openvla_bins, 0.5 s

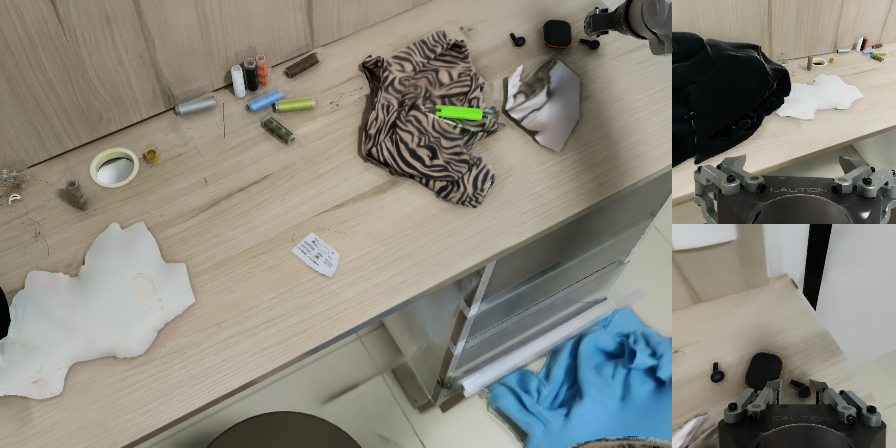R 411 -311 1237, -5 -15 99, 100 -9 3, 32. L -398 368 680, -6 -40 91, 100 -9 3, 101. Camera 977, 0 -50 -87

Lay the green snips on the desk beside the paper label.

97 141 109 123 96 61 81 128 128 128 128 128 128 255
